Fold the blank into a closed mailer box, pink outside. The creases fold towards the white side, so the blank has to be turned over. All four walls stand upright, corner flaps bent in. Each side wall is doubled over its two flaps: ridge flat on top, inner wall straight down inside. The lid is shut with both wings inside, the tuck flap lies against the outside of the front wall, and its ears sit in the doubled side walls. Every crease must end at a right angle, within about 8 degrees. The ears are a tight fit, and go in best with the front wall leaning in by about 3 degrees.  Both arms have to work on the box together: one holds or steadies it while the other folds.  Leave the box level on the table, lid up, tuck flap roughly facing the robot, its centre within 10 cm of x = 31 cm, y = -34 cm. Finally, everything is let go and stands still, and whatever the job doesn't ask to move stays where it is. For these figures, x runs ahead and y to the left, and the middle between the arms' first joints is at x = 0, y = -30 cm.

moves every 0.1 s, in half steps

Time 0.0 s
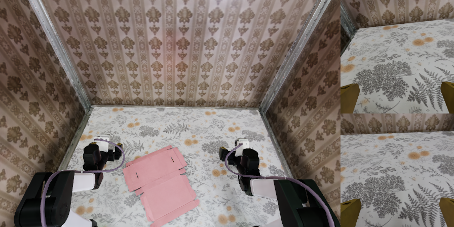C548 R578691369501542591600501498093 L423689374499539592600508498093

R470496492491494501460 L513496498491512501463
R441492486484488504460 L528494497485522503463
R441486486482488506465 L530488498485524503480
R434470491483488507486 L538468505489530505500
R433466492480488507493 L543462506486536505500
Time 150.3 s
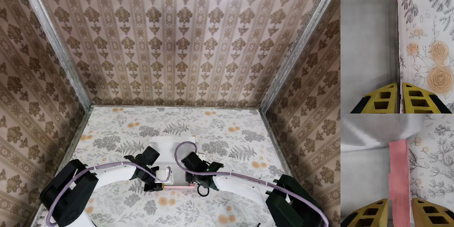C548 R526702338491590543599512495026 L492707324550587495497496400001

R511486505503496480500
R511484509503496480500
R510484510503494480500
R509484509504494482500
R503484508503494488500
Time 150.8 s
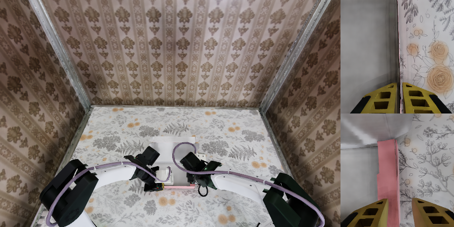C548 R529702338500590543600503495026 L492707324550587495497496400001

R499482508504496492500
R494482509504496495500
R491482509502496496500
R491482509503496498500
R490482507503496498500
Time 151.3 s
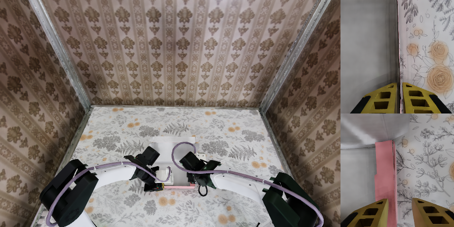C548 R530702338502590543600500495026 L492707324550587495497496400001

R492486506
R495490504
R498496501
hold
hold
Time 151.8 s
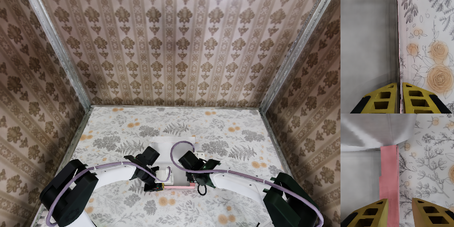C548 R529700339502590544600499497026 L492707324550587495497496400001

hold
R500514500
R500524500
R500532500
R498528501
R500530500
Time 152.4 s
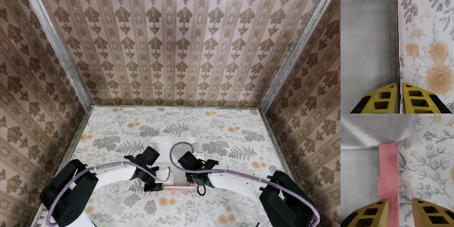C548 R529702339503590543600498497026 L492707324550587495497496400001

R500530500
R502534499
R502534499
R502534499
R502532499
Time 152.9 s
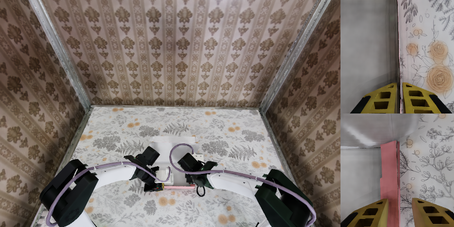C548 R529705339503590544600499497026 L492707324550587495497496400001

R503528498
R505522496
R505520496
R504518495
R504514495
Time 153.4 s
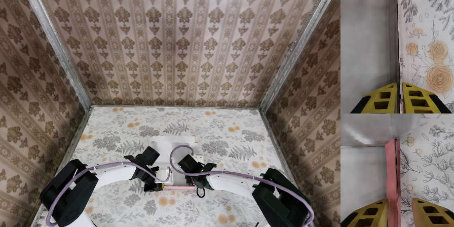C548 R529708339502590544600499497026 L492707324549587495497496400001

R503510498
R502504499
hold
hold
hold
R500500500500500500495
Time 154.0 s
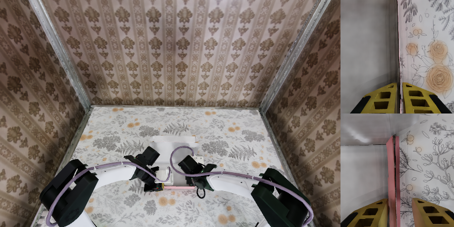C548 R529708339502590544600499497025 L492707324549587495497496400001

R500500500500500500495
R500500500500500500494
R500500500500500500494
R502500499500500500494
R502500499500500500494
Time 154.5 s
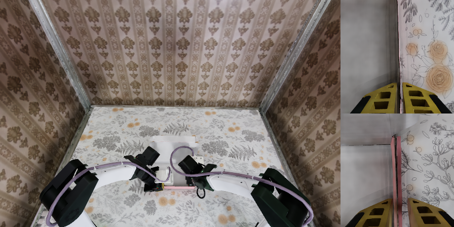C548 R529708339502590544600499497014 L492707324550587495497495400001

R502500499500500500494
R500500500500500500495
R502500499499500498495
hold
hold
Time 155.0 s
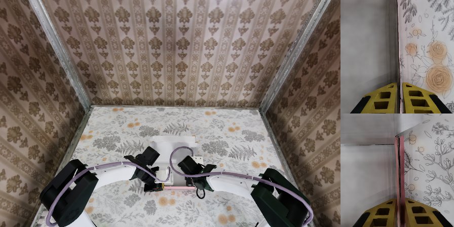C548 R528708339501589545600500498006 L492707324550587494497495400001

hold
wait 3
R502500499499500498518
R502500499500500500518
R500500500500500500511
hold
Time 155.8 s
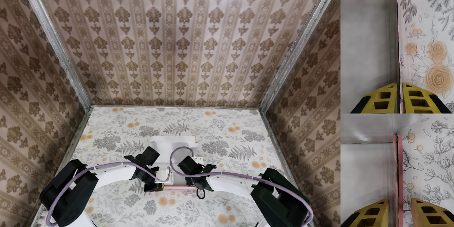C548 R529709338502590544600499498023 L492707324550587494497495400001

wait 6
R500480500500500503500
R500460500501500504500
R498442501500500507500
R494422505503500510500
R494418512508486519500
R498428514510472525500
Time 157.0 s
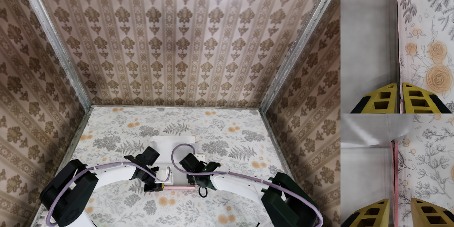C548 R531701338500589545600500499023 L492707324550587494497495400001

R504442512511462526523
R502458506511454526523
R491462509513448528512
R481456514516444533500
R475450520519442536500
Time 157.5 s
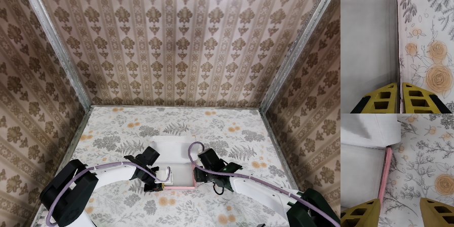C548 R537697339483588545598508520045 L492707324550587494497495400001

R474446521521440536500
R474444521522438538500
R474444521524438537500
R474442521525436539500
R471440521527436537500
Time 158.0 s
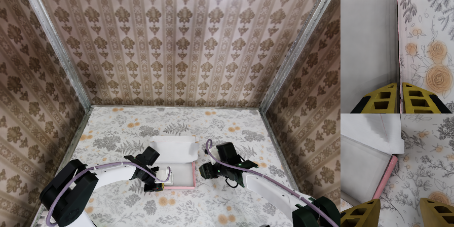C548 R541694343461582541587519545045 L492707324550587494497495400001

R472440523527436537500
R470440527530434538500
R470438534530434538500
R470434537530436538500
R470434534528436539500
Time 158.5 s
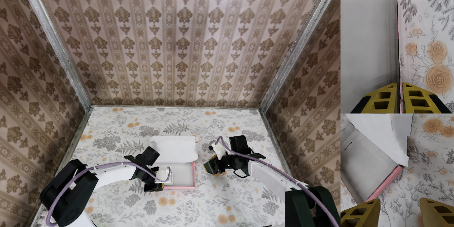C548 R542690348439572532567525570045 L492707324550587495497495400001

R471438525525436539500
R474446519522438538500
R473448514521438539500
R472450513520440538500
R472452513518442539500
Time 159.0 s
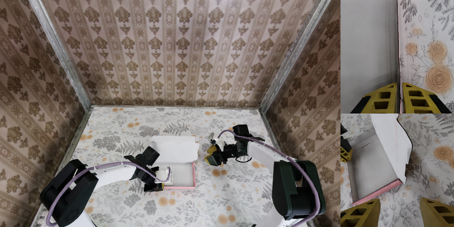C548 R541687356423562516538524589045 L492707324550587495497495400001

R471452508515446538500
R474456504512452538500
R476456498510460537500
R480458490505474531500
R481458491502478530500
